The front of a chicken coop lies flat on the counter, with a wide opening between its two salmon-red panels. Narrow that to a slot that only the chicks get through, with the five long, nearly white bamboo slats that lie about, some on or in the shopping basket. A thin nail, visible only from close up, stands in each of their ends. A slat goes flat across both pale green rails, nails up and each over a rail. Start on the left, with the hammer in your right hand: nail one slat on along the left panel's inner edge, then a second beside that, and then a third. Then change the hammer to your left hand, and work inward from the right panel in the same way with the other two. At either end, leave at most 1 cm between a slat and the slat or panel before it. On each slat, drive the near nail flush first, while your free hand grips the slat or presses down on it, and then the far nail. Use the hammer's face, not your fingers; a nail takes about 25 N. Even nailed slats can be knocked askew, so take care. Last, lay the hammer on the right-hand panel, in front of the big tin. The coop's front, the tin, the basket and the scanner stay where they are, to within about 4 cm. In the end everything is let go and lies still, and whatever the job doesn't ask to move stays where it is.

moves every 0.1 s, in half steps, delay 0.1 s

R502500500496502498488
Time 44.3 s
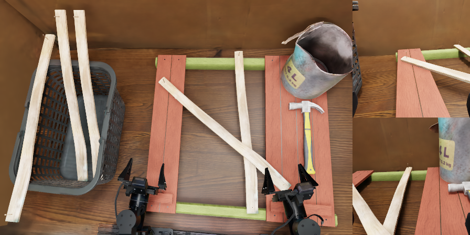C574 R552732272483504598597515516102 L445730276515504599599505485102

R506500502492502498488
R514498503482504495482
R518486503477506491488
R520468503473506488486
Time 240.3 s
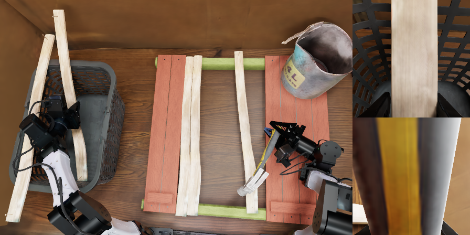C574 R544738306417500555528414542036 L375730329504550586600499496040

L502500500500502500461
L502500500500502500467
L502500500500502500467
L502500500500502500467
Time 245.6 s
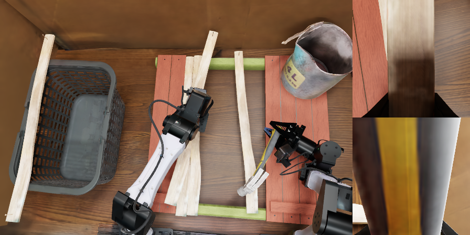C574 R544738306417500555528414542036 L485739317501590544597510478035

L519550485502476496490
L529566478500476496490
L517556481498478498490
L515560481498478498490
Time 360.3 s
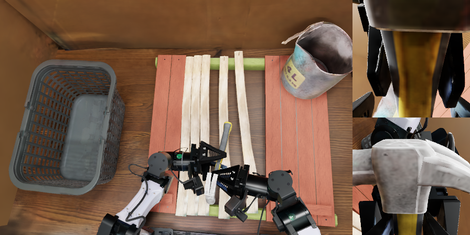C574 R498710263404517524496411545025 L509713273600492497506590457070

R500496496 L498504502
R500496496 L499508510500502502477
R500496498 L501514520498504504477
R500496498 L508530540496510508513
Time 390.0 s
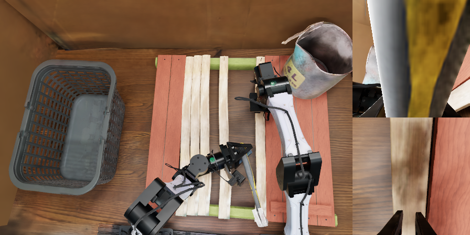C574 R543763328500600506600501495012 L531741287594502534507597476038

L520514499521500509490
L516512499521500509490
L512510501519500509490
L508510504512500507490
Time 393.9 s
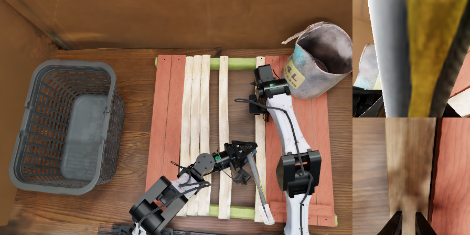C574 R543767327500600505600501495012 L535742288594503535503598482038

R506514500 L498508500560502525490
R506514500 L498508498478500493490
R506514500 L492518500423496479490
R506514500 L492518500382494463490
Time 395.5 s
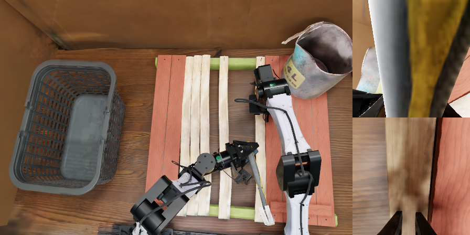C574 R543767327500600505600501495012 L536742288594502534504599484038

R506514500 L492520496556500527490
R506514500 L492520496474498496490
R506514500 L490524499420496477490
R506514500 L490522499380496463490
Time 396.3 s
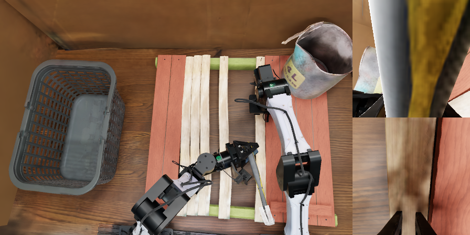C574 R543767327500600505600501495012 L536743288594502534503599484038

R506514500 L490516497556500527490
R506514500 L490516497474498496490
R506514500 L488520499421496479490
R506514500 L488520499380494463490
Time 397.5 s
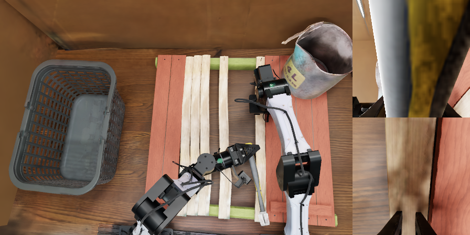C574 R543767327500600505600501495012 L537743288594502533500600495038

R506514500 L488516499443496485490
R506514500 L490516497521498513490
R506514500 L490518497590500539490
R506514500 L488518497627502553490
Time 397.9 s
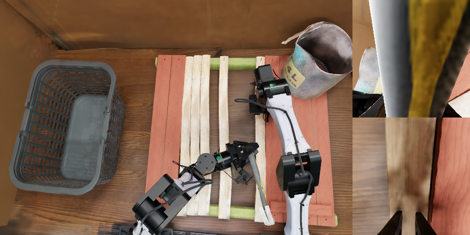C574 R543767327500600505600501495012 L537743288594502534504599484038

R506514500 L488518497556500527490
R506514500 L490520497474498496490
R506514500 L488524499419496479490
R506514500 L488524499378496463490
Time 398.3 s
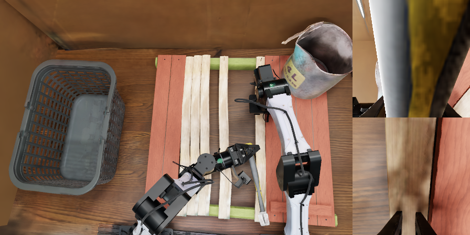C574 R543767327500600505600501495012 L537743288594502533500600495038

R506514500 L488520499443496485490
R506514500 L488520497521498515490
R506514500 L488520497591500541490
R506514500 L488520499627500555490
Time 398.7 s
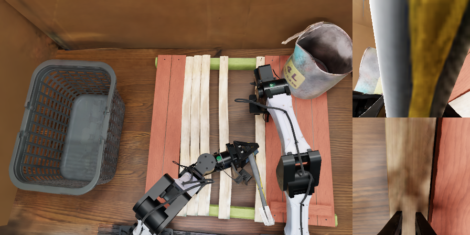C574 R543767327500600505600501495012 L537743288594502533504599485038

R506514500 L488520497556500527490
R506514500 L488522499472498496490
R506514500 L488524499464496494490
R506514500 L488522499468496496490
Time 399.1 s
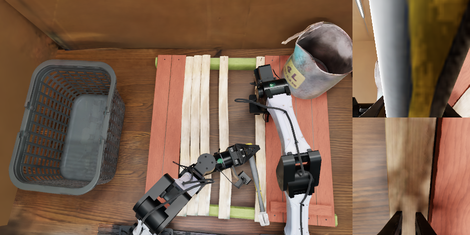C574 R543767327500600505600501495012 L537744288594502533499600498038

R506514500 L488518499480496499490
R506514500 L488518499488498503490
R506514500 L488518499490498503490
R506514500 L488518497492498502490
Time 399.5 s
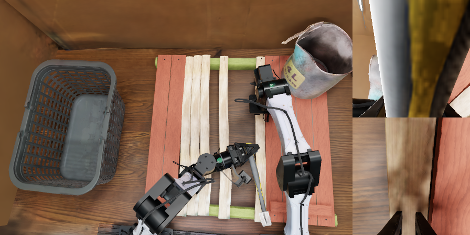C574 R543767327500600505600501495012 L537744288594502533501600492038

R506514500 L490516495492498504490
R506514500 L494512496
R506514500 L496504500
R506514500 L498494500
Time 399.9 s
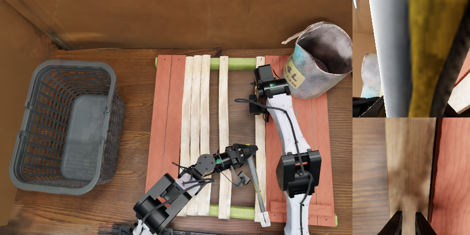C574 R543767327500600505600501495012 L536747287594505534499599489038

R506514500 L498496498
R506514500 L500494498
R506514500 L500494498
R506514500 L500492500
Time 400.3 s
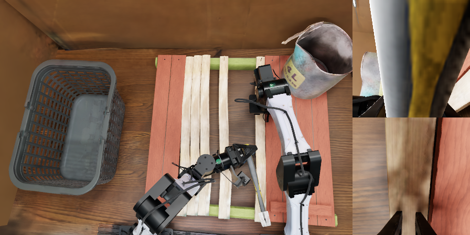C574 R543767327500600505600501495012 L535747288594506535498599488038

R506514500 L500492500
R506514500 L500492502490500495490
R506514500 L498492502479500489490
R506514500 L498490502449500477490
R506514500 L498490502420498467490
R506514500 L498490502479500489490
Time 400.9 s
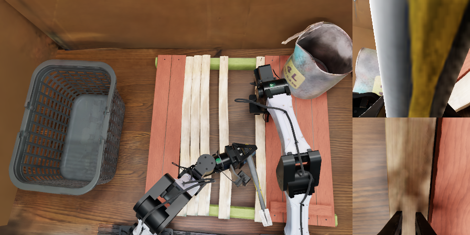C574 R543767327500600505600501495012 L535747288594506535505595469038

R506514500 L498490502547504513490
R506514500 L498492502608506538490
R506514500 L498492502639508550490
R506514500 L498492502565504522490
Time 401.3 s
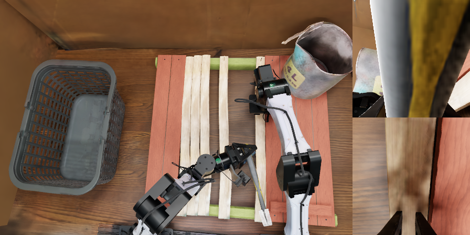C574 R543767327500600505600501495012 L535747288594506535495600496038

R506514500 L498494502483500491490
R506514500 L498506504426498472490
R506514500 L498508506383496457490
R506514500 L498508506447498481490
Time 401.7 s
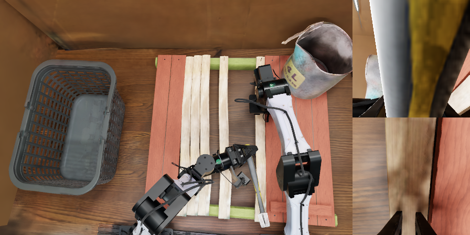C574 R543767327500600505600501495012 L536745287594504534504597477038

R506514500 L498508506527500510490
R506514500 L498508506596502536490
R506514500 L498510506635504550490
R506514500 L498510506561502522490
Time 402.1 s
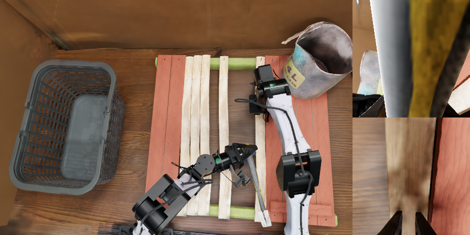C574 R543767327500600505600501495012 L535745287594504534496600498038

R506514500 L498512504480498493490
R506514500 L498518506418496475490
R506514500 L496518506379494459490
R506514500 L498516506445496483490
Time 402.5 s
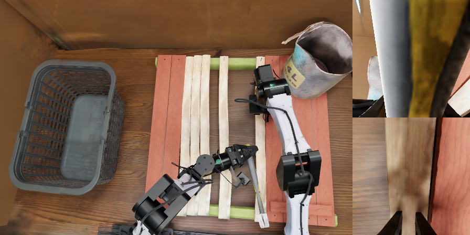C574 R543767327500600505600501495012 L536745287594504533504598478038

R506514500 L496516506525500511490
R506514500 L498516506594502537490
R506514500 L498516506631502550490
R506514500 L498518506560500525490
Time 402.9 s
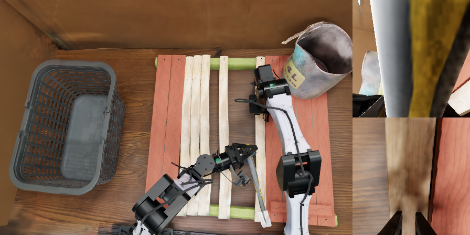C574 R543767327500600505600501495012 L536745287594503533497600498038

R506514500 L498518506478498495490
R506514500 L498522506418496475490
R506514500 L496522506377496459490
R506514500 L498522506443496483490
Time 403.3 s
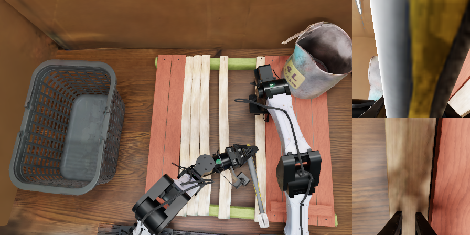C574 R543767327500600505600501495012 L536744287594503533504598479038

R506514500 L498522506523498513490
R506514500 L496522506592500539490
R506514500 L496522506631502552490
R506514500 L498524506558500525490
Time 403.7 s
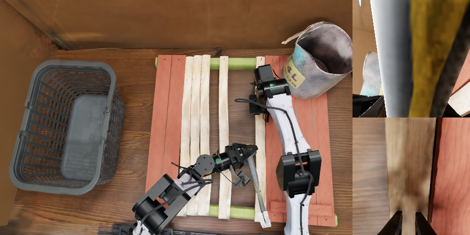C574 R543767327500600505600501495012 L536744287594503533497600499038

R506514500 L498524506476498495490
R506514500 L496528506414496473490
R506514500 L496526506375494459490
R506514500 L496526506443496483490
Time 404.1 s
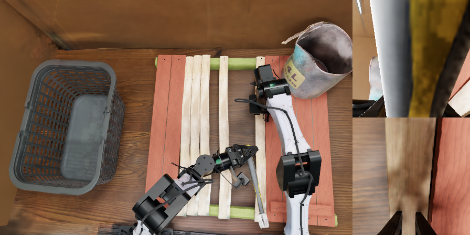C574 R543767327500600505600501495012 L536745287594503533505598479038

R506514500 L496524506523498513490
R506514500 L496526506592500539490
R506514500 L496526506631502552490
R506514500 L498526506558500527490
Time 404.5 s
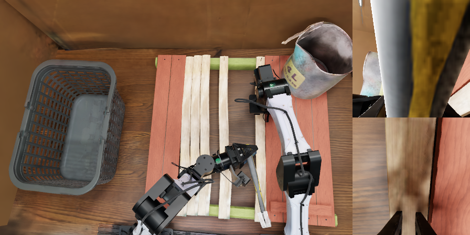C574 R543767327500600505600501495012 L536744287594503533498600499038

R506514500 L496526506476498495490
R506514500 L496526506416496473490
R506514500 L496526506375494459490
R506514500 L496524506443496483490
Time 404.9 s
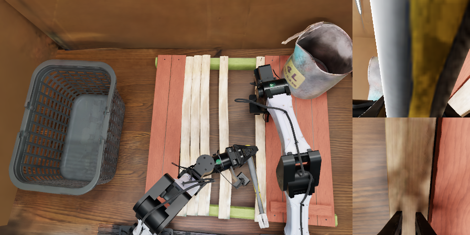C574 R543767327500600505600501495012 L536745287595503533504598479038

R506514500 L496524506523498513490
R506514500 L496524506592500539490
R506514500 L496524506631502552490
R506514500 L496524506558500525490
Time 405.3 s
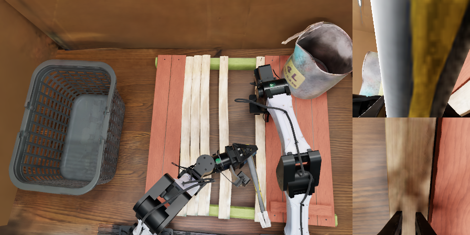C574 R543767327500600505600501495012 L536745287594503533497600499038

R506514500 L496526506476498495490
R506514500 L496530506414496475490
R506514500 L496528506375494459490
R506514500 L496526506443496483490
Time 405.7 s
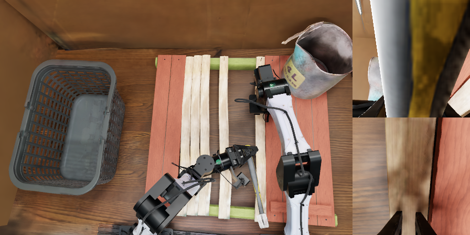C574 R543767327500600505600501495012 L536745287595502532504598480038

R506514500 L496526506521498513490
R506514500 L496526506592500539490
R506514500 L496526506629500552490
R506514500 L496528506558500527490
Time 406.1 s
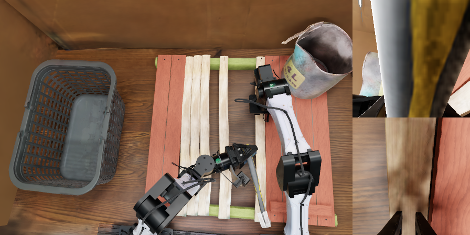C574 R543767327500600505600501495012 L536745287594502533498600499038

R506514500 L496528506476498495490
R506514500 L496528506414496473490
R506514500 L496528506375494459490
R506514500 L496522506443496483490
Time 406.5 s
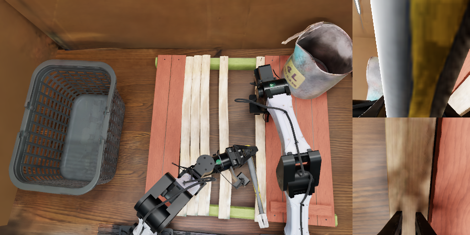C574 R543767327500600505600501495012 L536746287595503533504598479038

R506514500 L496522506523498513490
R506514500 L496522506594500539490
R506514500 L496522506631502552490
R506514500 L496524506558500525490
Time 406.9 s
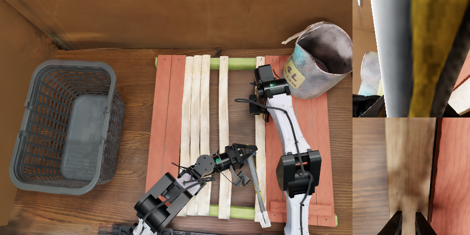C574 R543767327500600505600501495012 L536746287594503533497600499038

R506514500 L496524504476498495490
R506514500 L496528506416496475490
R506514500 L496528506375494459490
R506514500 L496528506443496483490
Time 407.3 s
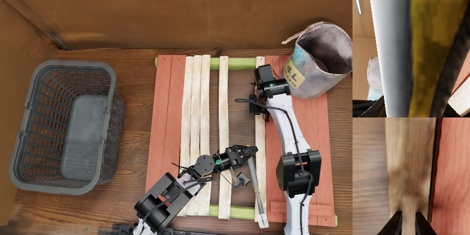C574 R543767327500600505600501495012 L536746287595502533504598480038

R506514500 L496528506521498513490
R506514500 L496528506592500539490
R506514500 L496528506629502552490
R506514500 L496528506558500527490
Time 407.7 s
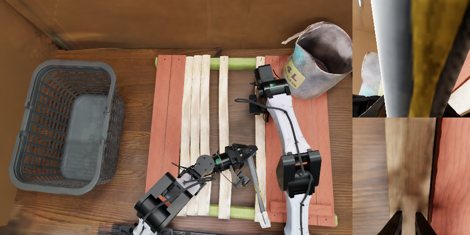C574 R543767327500600505600501495012 L536746287594503533497600499038

R506514500 L496526506476498495490
R506514500 L496528506461496490490
R506514500 L496526506465496492490
R506514500 L496524506480496497490
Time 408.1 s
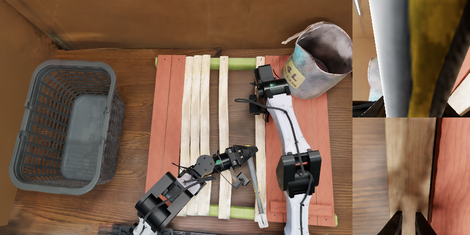C574 R543767327500600505600501495012 L536746287595503533499600494038

R506514500 L496524506490498501490
R506514500 L496524506494498502490
R506514500 L496524504494498502490
R506514500 L496520504
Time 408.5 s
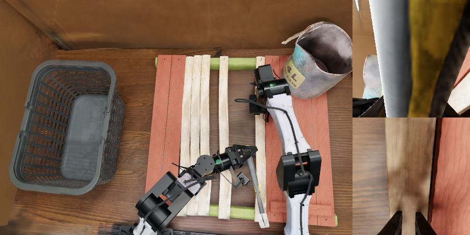C574 R543767327500600505600501495012 L536748287594504533499599490038

R506514500 L496510504
R506514500 L498504504
R506514500
R506514500
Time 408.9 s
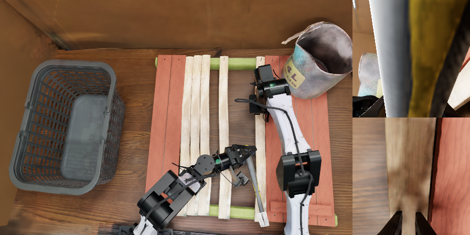C574 R543767327500600505600501495012 L535750288594505534499599488038

R506514500
R506514500
R506514500
R506514500 L504500502488500501490
R506514500 L506502506476500503490
R506514500 L506498506447496489490
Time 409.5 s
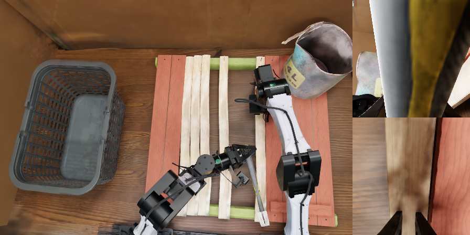C574 R543767327500600505600501495012 L535754287594511534496598481038

R506514500 L508470508428492470490
R506514500 L510458507487498485490
R506514500 L510456505553508511490
R506514500 L512458505612514533490
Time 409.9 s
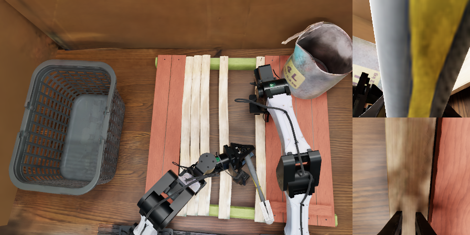C574 R543767327500600505600501495012 L534756288593514535500593464038

R506514500 L512458503645520546490
R506514500 L512458503571512518490
R506514500 L510460503493502488490
R506514500 L504486504438494476490
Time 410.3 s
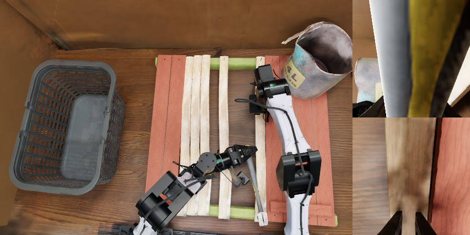C574 R543767327500600505600501495012 L536752288594510533491599495038

R506514500 L504488504395490460490
R506514500 L504488502455496481490
R506514500 L504486502531504508490
R506514500 L506486502598510534490
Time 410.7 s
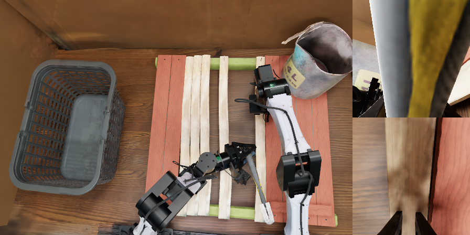C574 R543767327500600505600501495012 L535752288593511535501595468038

R506514500 L506488500635514550490
R506514500 L506488500565508522490
R506514500 L506488500483500491490
R506514500 L506496500432496474490
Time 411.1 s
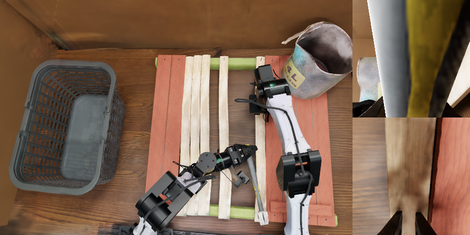C574 R543767327500600505600501495012 L536751289594510534491600497038

R506514500 L504496500391490458490
R506514500 L506496500453498483490
R506514500 L506496500529504510490
R506514500 L506494500598512536490
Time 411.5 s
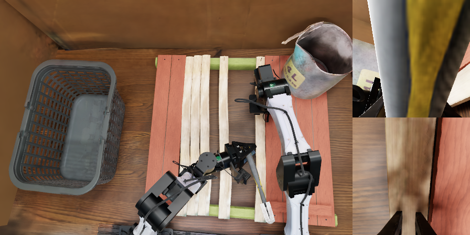C574 R543767327500600505600501495012 L536751289593510535502595469038

R506514500 L506496500635514550490
R506514500 L506496500564508524490
R506514500 L506496500482500493490
R506514500 L504504500428496476490
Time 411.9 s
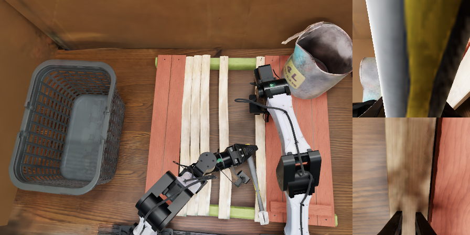C574 R543767327500600505600501495012 L536750289594509534491600498038

R506514500 L504502500387492461490
R506514500 L506498500451498481490
R506514500 L506496500529504510490
R506514500 L506498500596510536490
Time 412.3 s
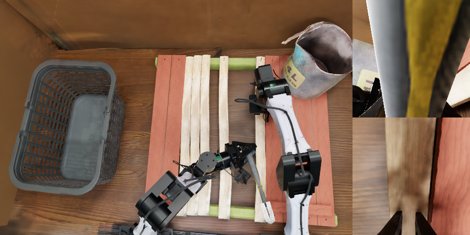C574 R543767327500600505600501495012 L536751289593510535502595469038

R506514500 L506498500635514550490
R506514500 L506498500562508524490
R506514500 L506496500482500493490
R506514500 L504502498473500492490
